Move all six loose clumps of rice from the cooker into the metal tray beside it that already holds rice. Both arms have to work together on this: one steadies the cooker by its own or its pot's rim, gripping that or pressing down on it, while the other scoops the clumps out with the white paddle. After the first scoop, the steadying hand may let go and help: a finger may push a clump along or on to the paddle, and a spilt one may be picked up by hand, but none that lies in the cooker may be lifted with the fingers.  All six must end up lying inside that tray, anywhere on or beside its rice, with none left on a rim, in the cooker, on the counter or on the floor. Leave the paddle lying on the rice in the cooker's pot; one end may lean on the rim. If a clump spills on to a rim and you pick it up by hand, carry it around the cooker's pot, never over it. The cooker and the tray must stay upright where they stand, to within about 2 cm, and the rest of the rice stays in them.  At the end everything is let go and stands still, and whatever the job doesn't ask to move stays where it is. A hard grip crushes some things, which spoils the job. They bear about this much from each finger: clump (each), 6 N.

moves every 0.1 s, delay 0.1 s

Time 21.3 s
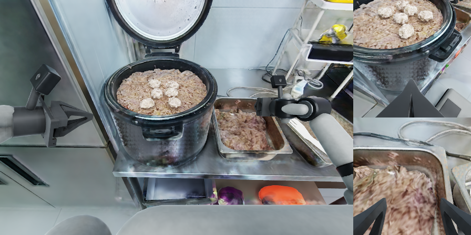C546 R591614382500564577600500500064e604585266 L454572324563550559568501426000e428572212

B514512497
B514513497
B511510498
B507507499
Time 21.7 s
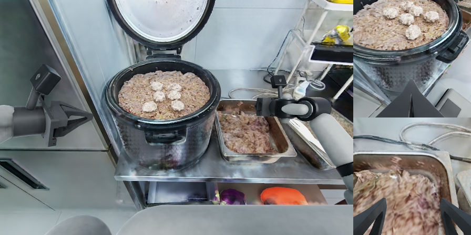C545 R584616383500564577600500500064e598587267 L447574326563550559568501426000e421574213

hold
hold
hold
hold
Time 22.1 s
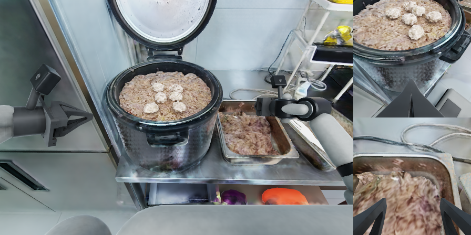C545 R586616384500564577600500500064e600586267 L449574327564550559567501426000e423573214

R514502496499497500500
R528504492498494500500
R539505489497494499500
R528504492498496499500e507496490
R524505492498495499500e506497491
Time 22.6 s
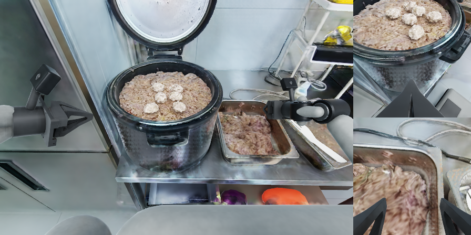C545 R597618381495566575600499507064e605582264 L449574327564550559567501426000e423573214

R527508490497493500500
R536508488497493499500
R532502493498497497500
R527503493498496498500
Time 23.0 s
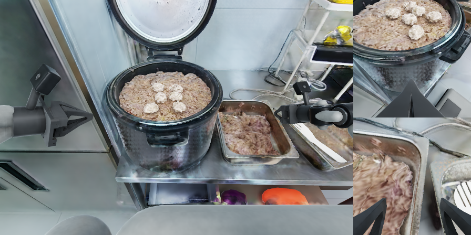C545 R607620377489568572599500515064e610578260 L449574327564550559567501426000e423573214

R529504491498493499500
R540505488497494497500
R529502492498496498500
R525502493498495499500
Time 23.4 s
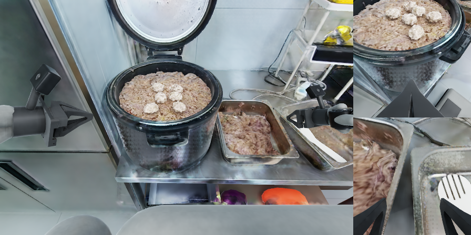C545 R618622374484571569597500523064e614572258 L449574327564550559567501426000e423573214

R530504492498493499500
R540505489497494497500
R527502493498496498500
R523502493498495499500
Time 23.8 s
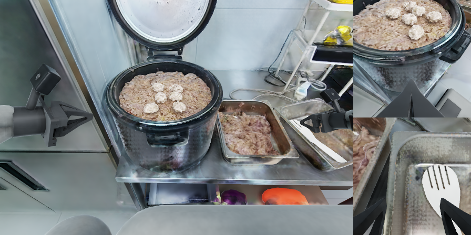C545 R631625370479573565595500530064e617567258 L449574327564550559567501426000e423573214

R529501493499493499500
R538502491498494498500
R526500494498495499500
R518498497499495499500
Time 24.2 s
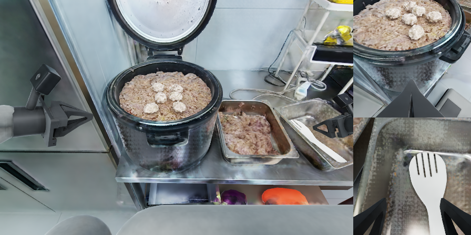C545 R642627366475575561593501538064e617564260 L449574327564550559567501426000e423573214

R517497498500495499500
R517500496499497500500
R512500497499497500500
R508499499
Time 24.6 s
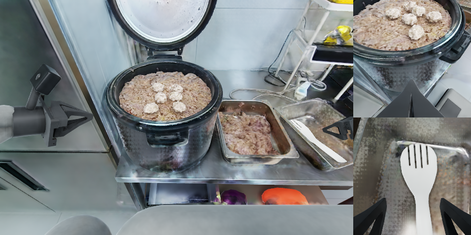C545 R650628365472576559591500542064e617562264 L449574327564550559567501426000e423573214

R507499500500498500500
R506500500
R505500500500498500500
R505499499499497500500
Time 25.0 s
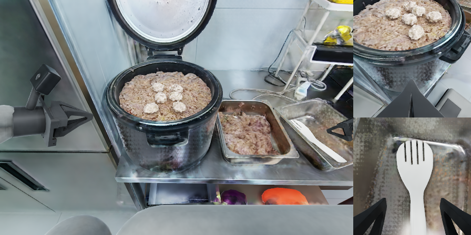C545 R653628364471576558590500544064e616562266 L449574327564550559567501426000e423573214

R506499499
R504498501
R500498501
hold
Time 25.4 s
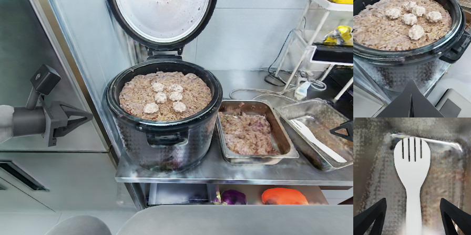C545 R655628364471577557589500545064e615562269 L449574327564550559567501426000e423573214

hold
hold
R499498501
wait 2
R499515501
R500530502500499500500
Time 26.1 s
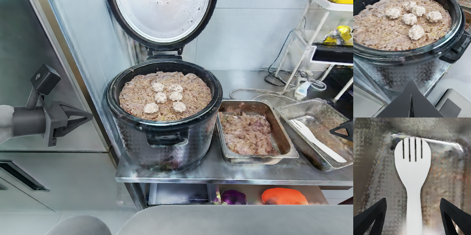C545 R656629364471577557589500546064e614562270 L449574327564550559567501426000e423574214

R496526503
R490524508501499502492
R496522510502499500492
R499519509
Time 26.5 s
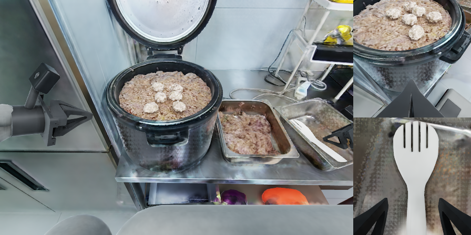C545 R655639364470578555588500548058e608566279 L449573327563550559567502426000e422574215

R496525505 L499504500
R497527502
R500524501 L500498500
R500518500 L501498500
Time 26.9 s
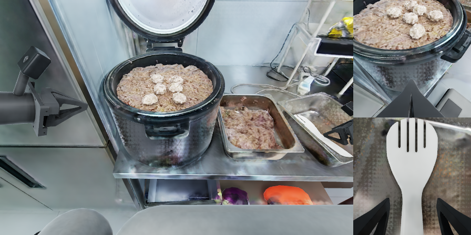C546 R658637360470577557588500548056e610564276 L452565321563550559568502426000e423572212

R500515500 L501497499
R500512500 L500494499
R501512500 L500495500
R499510501 L500497499e495507509
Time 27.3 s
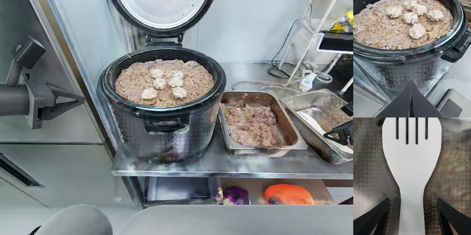C546 R656640362470577556588500547056e607568279 L450564324564550559567502426000e420574218

R500510501 L500498500
R500509501
R501508500
R501505500
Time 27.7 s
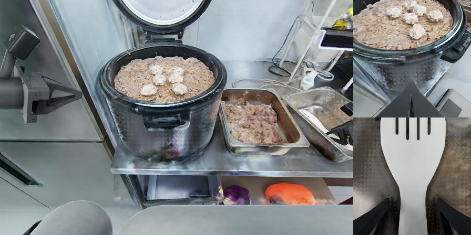C545 R655639366469577556588500548056e606567283 L449559327563550559568502426000e418572222

R500503500 L500498499
R499503500 L500497499
R499503500 L500498500
R499503500
